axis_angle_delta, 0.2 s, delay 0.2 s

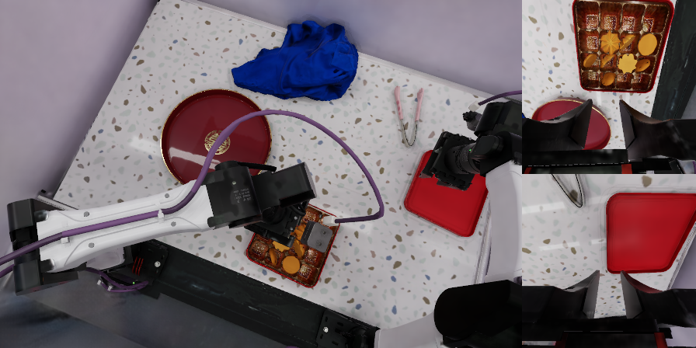R 426 -335 98, 25 -9 -96, -11 -99 7, 40. L 206 -5 142, 1 -40 -92, -100 3 -2, 49. Camera 153 0 757, 20 8 -98, 35 -94 0

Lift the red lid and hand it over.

right position: -0.6 0.4 -6.9; rotation: 0.34 0.94 -0.05 15.7; gripper: 3.2
left position: -0.4 -1.0 3.4; rotation: -0.96 0.14 -0.26 11.7; gripper: 4.9
